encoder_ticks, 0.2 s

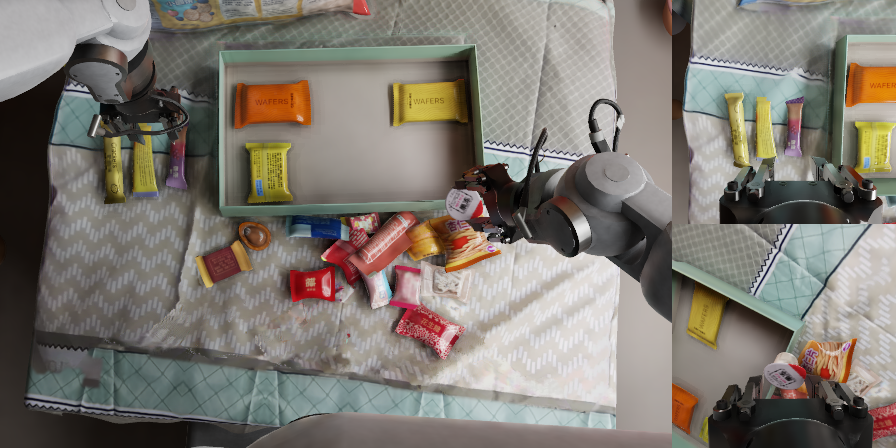R joints -29 35 -38 103 158 11 47, 392 -135 97, 21 34 -92, -83 -44 -35, 44. L joints -26 -49 96 -83 -156 35 -44, 445 257 114, -8 -1 -100, 11 -99 0, 36. Camera 117 9 1176, 21 1 -98, 7 -100 0
1718,2446,1615,3225,3847,2171,2580,44,1757,1494,3144,1107,278,2450,1550,36

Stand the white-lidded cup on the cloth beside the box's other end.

1699,2421,1665,3150,3934,2082,2553,38,1757,1494,3144,1107,278,2450,1550,36
